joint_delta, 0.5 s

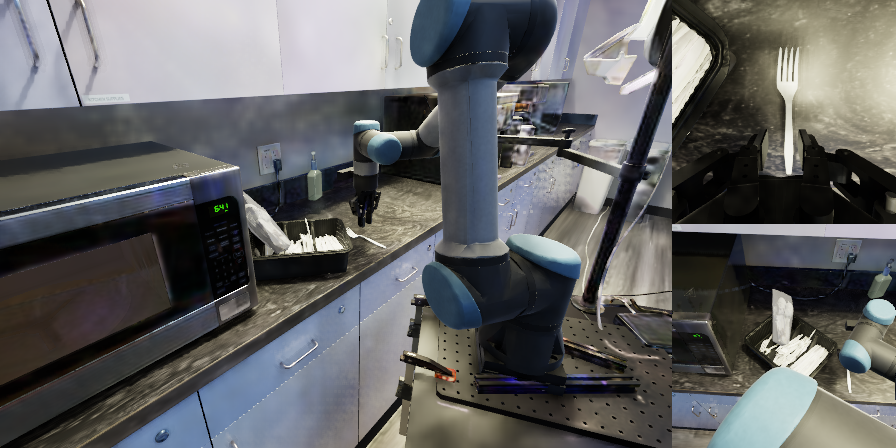R joints -236 -75 113 -128 -90 -30, 397 -355 78, -1 0 -100, -44 -90 0, 29. Camera 192 589 493, 28 -87 -41, -95 -30 -2

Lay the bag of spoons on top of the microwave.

R498476481541503498556
